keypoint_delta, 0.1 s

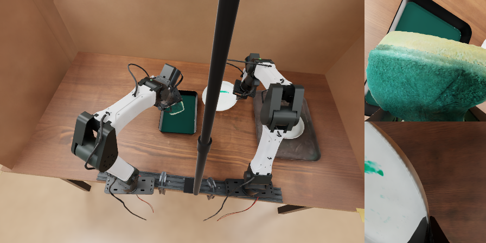R 297 764 603, -11 98 14, 95 14 -27, 2. L -29 681 517, 17 86 48, 89 -35 31, 48. Camera 870, 2 86 52, 100 -2 0

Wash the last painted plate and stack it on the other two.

R473476477493493525484494529 L507503499498504494499493512
